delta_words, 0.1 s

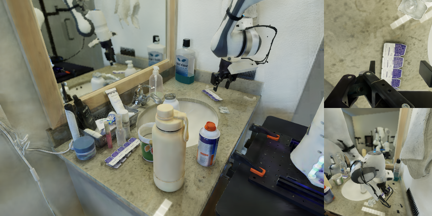R 297 422 899, -6 98 17, -93 1 -38, 68. Camera 495, 0 51 86, 100 1 0

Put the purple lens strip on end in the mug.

R left 6 away 3 tipleft 1 close 1
